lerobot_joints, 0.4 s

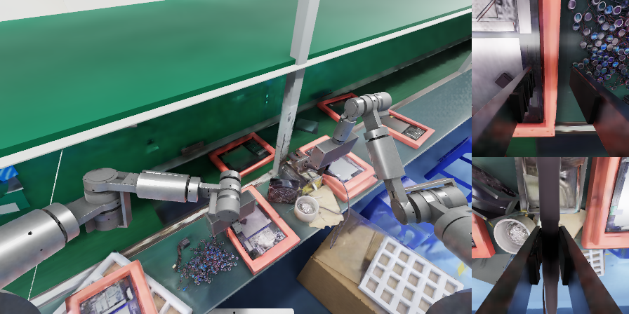R joints 149 -67 -106 -68 22 124 -11, 627 -342 174, 3 2 -100, 51 -86 0, 14. L joints 24 95 8 -66 -70 83 54, 436 11 69, 0 0 -100, -54 84 0, 36. Torso joints 64. Base. Camera 61 0 842, 69 0 -72, 0 -100 1
{"right_j1.pos": 149.4, "right_j2.pos": -67.3, "right_j3.pos": -105.8, "right_j4.pos": -68.3, "right_j5.pos": 22.4, "right_j6.pos": 123.6, "right_j7.pos": -11.5, "right_grip.pos": 14, "left_j1.pos": 23.8, "left_j2.pos": 95.3, "left_j3.pos": 7.6, "left_j4.pos": -66.4, "left_j5.pos": -69.9, "left_j6.pos": 83.4, "left_j7.pos": 54.1, "left_grip.pos": 38, "t1.pos": 64.3, "forward.pos": 0.0, "left.pos": 0.0, "turn_left.pos": 0.0}

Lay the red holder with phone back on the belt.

{"right_j1.pos": 150.4, "right_j2.pos": -67.3, "right_j3.pos": -105.8, "right_j4.pos": -68.7, "right_j5.pos": 22.4, "right_j6.pos": 125.2, "right_j7.pos": -11.5, "right_grip.pos": 42, "left_j1.pos": 25.9, "left_j2.pos": 95.4, "left_j3.pos": 9.1, "left_j4.pos": -63.8, "left_j5.pos": -68.8, "left_j6.pos": 80.7, "left_j7.pos": 55.4, "left_grip.pos": 36, "t1.pos": 64.3, "forward.pos": 0.0, "left.pos": 0.0, "turn_left.pos": 0.0}
